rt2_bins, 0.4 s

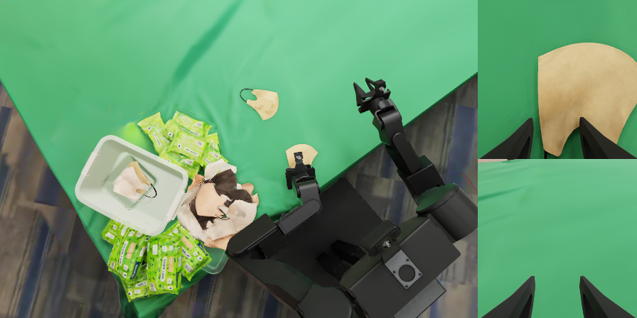R 412 -389 158, 88 -28 -38, -31 -95 -1, 41. L 337 -50 19, 46 -26 -85, -48 -88 0, 42. Camera 364 204 1437, 9 -8 -99, -64 -76 0

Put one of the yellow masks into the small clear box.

0 128 128 128 128 128 128 148 128 128 128 128 128 128 149
